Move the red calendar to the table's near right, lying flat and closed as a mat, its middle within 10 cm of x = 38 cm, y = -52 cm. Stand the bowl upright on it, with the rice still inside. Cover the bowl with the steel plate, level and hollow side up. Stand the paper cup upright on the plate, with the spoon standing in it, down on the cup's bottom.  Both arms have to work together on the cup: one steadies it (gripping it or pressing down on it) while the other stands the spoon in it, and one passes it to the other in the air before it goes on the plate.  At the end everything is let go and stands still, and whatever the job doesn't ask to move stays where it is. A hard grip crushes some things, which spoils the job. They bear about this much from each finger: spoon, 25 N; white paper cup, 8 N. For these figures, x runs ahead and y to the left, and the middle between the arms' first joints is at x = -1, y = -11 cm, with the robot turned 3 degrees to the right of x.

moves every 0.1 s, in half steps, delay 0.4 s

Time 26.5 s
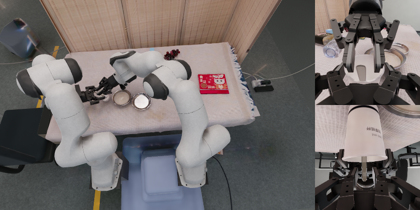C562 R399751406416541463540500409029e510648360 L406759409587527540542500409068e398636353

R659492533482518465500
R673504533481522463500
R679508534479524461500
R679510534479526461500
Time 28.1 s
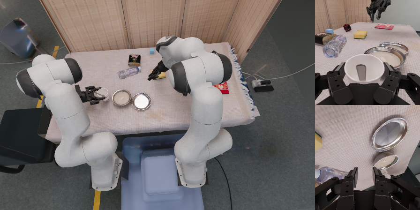C562 R487746433433573487483467407029e536625349 L406759409587527540542500409068e398636353

R668522554482542465500
R670524561484544466500
R671528567485544464500
R672534573485546464500
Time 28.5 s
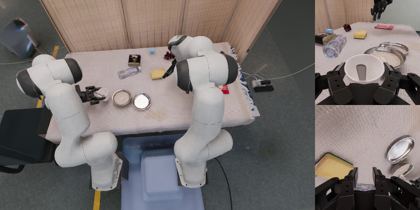C562 R513749439443582493459465416029e541625350 L406759409587527540542500409068e398636353

R673540577483546463500
R675546580483546463500
R677550582485546464500
R679552582485548462500
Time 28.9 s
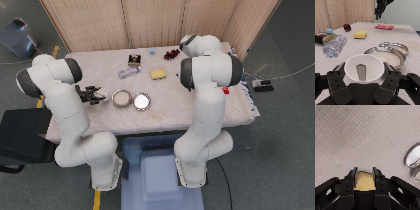C562 R539751444454589499436467431029e545625351 L406759409587527540542500409068e398636353

R681552582485548462500
R681552580485548462500
R681552582487548462500
R681556582487548462500
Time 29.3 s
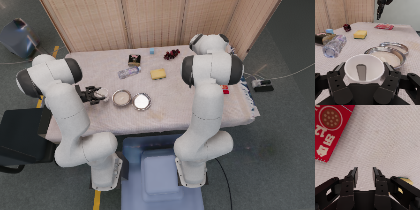C562 R564754450467594503417472451029e547630356 L406759409587527540542500409068e398636353

R681560582487548462500
R652564574489540464500
R622566567490532468500
R574550552491518477500
